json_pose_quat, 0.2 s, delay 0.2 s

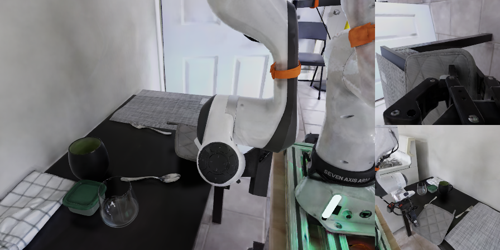R 245 -77 20, 2 -77 -64, 0 64 -77, 26. Camera 182 508 511, 27 -81 -52, -95 -31 -2
{"arm": {"position": [0.245, -0.077, 0.020], "rotation": [0.011, -0.003, 0.907, -0.422], "gripper": 0.026}}

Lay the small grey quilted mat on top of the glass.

{"arm": {"position": [0.247, -0.068, 0.100], "rotation": [0.013, -0.015, 0.824, -0.566], "gripper": 0.000}}
